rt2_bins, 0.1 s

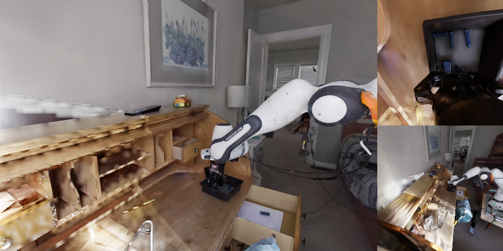R 748 27 26, 15 2 -99, -98 -10 -15, 39. Camera 167 679 543, 75 -63 -21, -64 -76 -1

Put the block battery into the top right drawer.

0 128 128 128 128 128 128 142
